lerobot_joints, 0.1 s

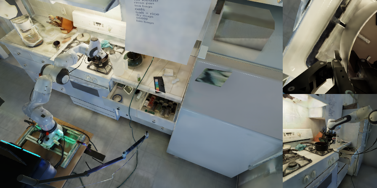R joints -7 42 2 -72 0 117 52, 754 -72 261, 4 3 -100, 84 54 5, 23. Camera -294 -975 1638, 52 22 -82, 39 -92 0
{"j1.pos": -7.4, "j2.pos": 42.2, "j3.pos": 2.0, "j4.pos": -71.6, "j5.pos": 0.4, "j6.pos": 116.7, "j7.pos": 51.8, "grip.pos": 26}

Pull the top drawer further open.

{"j1.pos": -7.5, "j2.pos": 41.5, "j3.pos": 2.0, "j4.pos": -72.7, "j5.pos": 0.4, "j6.pos": 117.1, "j7.pos": 51.8, "grip.pos": 28}
